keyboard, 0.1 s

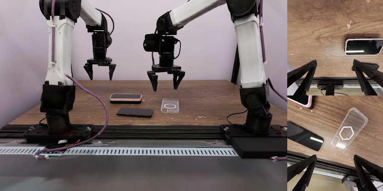R 90 198 690, 0 100 -1, 95 1 32, 88. L -205 184 815, -2 100 1, 100 2 -5, 87. Camera 303, 0 32 95, 100 0 0

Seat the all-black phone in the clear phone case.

R> a12 f1 s4 q4
